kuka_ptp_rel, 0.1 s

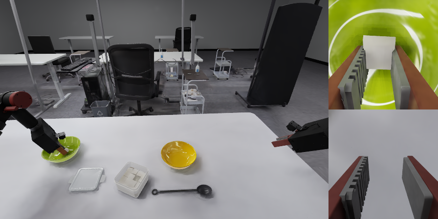R joints 153 -58 -79 -93 54 125 -21, 521 -401 164, 54 37 -76, 57 -82 0, 26. L joints -142 -67 107 -72 -44 104 36, 614 460 27, 19 -24 -95, -77 -64 1, 16. Torso joints 397. Base. Camera 100 2 541, 86 0 -50, 0 -100 0

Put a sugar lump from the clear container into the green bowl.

R: GRIP(25.1)
L: GRIP(29.7)
